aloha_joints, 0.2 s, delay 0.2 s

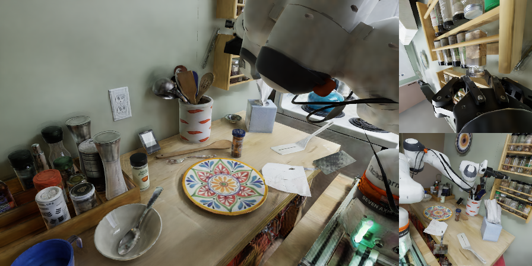R joints -109 -62 81 -134 6 199 63, 653 -217 447, 69 -73 -6, 72 68 14, 43. Camera 24 616 467, 64 -62 -46, -69 -73 3
[-1.905, -1.076, 1.409, -2.335, 0.107, 3.473, 1.104, 0.48]

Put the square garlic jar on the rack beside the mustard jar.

[-1.912, -0.888, 1.411, -2.263, -0.039, 3.384, 0.982, 0.04]
